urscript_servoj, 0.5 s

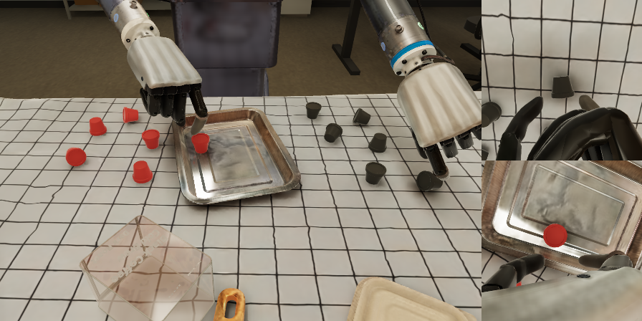R joints 50 -93 10 -96 -48 54 -56, 392 -53 62, 1 28 -96, 83 54 16, 37, tips 0 94 120, -10 128 143, -23 81 103, -33 82 79, -50 83 72. L joints -66 -87 3 -83 0 65 69, 469 321 49, -1 5 -100, 100 3 0, 39, tips 17 90 122, 37 122 141, 35 78 87, 45 82 71, 57 85 57. Camera 863 31 362, -79 1 -62, 0 100 1
servoj([0.8674, -1.6243, 0.1821, -1.6822, -0.8417, 0.9452, -0.9687]) # right
rq_move(165) # right
set_thumb([0.000, 0.094, 0.120]) # right
set_index([-0.010, 0.128, 0.143]) # right
set_middle([-0.023, 0.081, 0.103]) # right
set_ring([-0.033, 0.082, 0.079]) # right
set_little([-0.050, 0.083, 0.072]) # right
servoj([-1.1546, -1.5210, 0.0477, -1.4560, 0.0016, 1.1350, 1.2064]) # left
rq_move(159) # left
set_thumb([0.017, 0.090, 0.122]) # left
set_index([0.037, 0.122, 0.141]) # left
set_middle([0.035, 0.078, 0.087]) # left
set_ring([0.045, 0.082, 0.071]) # left
set_little([0.057, 0.085, 0.057]) # left

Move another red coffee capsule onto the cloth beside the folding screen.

servoj([0.6393, -1.7017, 0.2504, -1.4038, -1.1551, 0.9294, -0.3107]) # right
rq_move(148) # right
set_index([-0.010, 0.127, 0.143]) # right
servoj([-1.2824, -1.7007, 0.0733, -1.3260, -0.2047, 1.2913, 1.4280]) # left
rq_move(144) # left
set_thumb([0.017, 0.090, 0.121]) # left
